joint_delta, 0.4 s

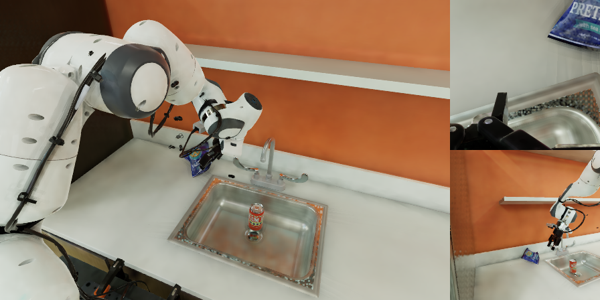R joints -12 30 3 -107 38 130 67, 639 -9 124, 8 50 -87, 97 -25 -6, 88. Camera -71 -377 731, 76 32 -56, 39 -92 0

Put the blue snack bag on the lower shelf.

R496615510644554463615499
